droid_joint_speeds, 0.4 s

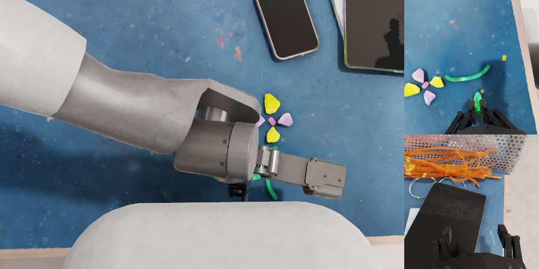R joints -5 16 23 -115 -9 54 48, 474 -324 112, 79 23 -57, 27 -96 -1, 72. L joints -105 11 120 -124 -103 48 13, 194 -21 47, -3 -17 -98, -99 16 0, 8. Camera 125 10 858, 15 5 -99, 2 -100 -4

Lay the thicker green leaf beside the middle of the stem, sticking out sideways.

[0.00, 0.00, 0.00, 0.00, 0.00, 0.00, 0.00, 0.00, 0.13, -0.06, -0.10, 0.10, -0.26, 0.01, 0.29, 0.97]
